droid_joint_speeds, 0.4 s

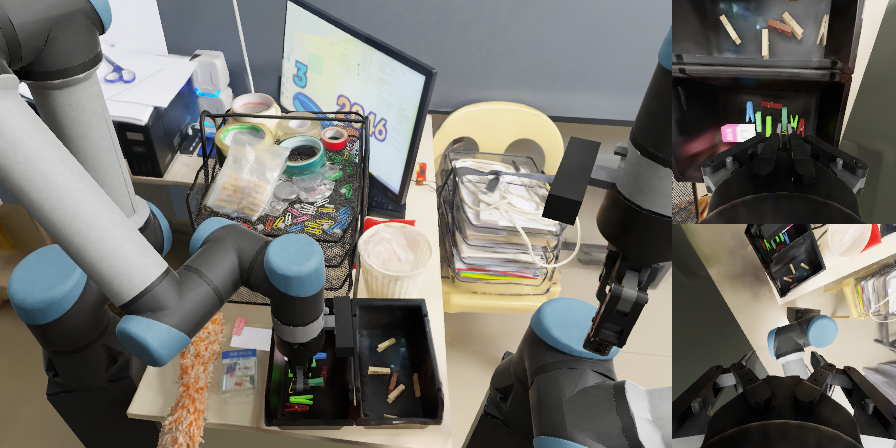R joints -160 -141 105 -49 -90 19, -128 -327 409, 0 -8 -100, 91 -41 3, 85. L joints -227 -88 136 -137 -90 -32, -32 2 54, 0 0 -100, -99 -14 0, 7. Camera -448 -87 794, 73 6 -68, 10 -99 2

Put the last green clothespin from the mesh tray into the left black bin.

[0.00, 0.00, 0.00, 0.00, 0.00, 0.00, 0.00, 0.01, 0.00, -0.02, 0.03, -0.01, -0.01, 1.00]
